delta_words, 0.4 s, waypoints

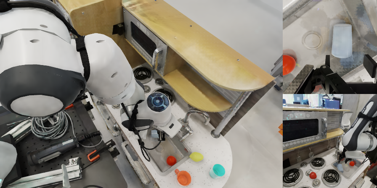R 93 822 384, 11 98 18, -3 -17 98, 61. Camera 912, 0 81 59, 100 0 0

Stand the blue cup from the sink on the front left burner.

R right 10 down 36 away 8 tipaway 0 close 1
